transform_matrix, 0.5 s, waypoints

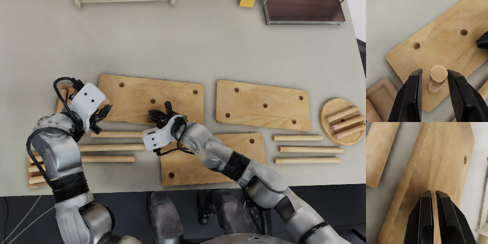R 354 179 25, 51 60 -61, 58 28 76, 4. L 354 297 92, 60 -47 -64, -66 -75 -6, 23. Camera 146 204 704, 26 -15 -95, 0 -99 16
right matrix: -0.631 0.580 0.514 0.354 0.749 0.283 0.599 0.179 0.202 0.763 -0.613 0.025; gripper: 0.004
left matrix: 0.453 -0.656 0.604 0.354 -0.459 -0.752 -0.472 0.297 0.764 -0.064 -0.642 0.092; gripper: 0.023

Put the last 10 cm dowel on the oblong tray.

right matrix: -0.613 0.621 0.488 0.349 0.763 0.306 0.569 0.170 0.204 0.721 -0.662 0.008
left matrix: 0.454 -0.659 0.600 0.355 -0.460 -0.750 -0.476 0.296 0.763 -0.060 -0.643 0.091; gripper: 0.000
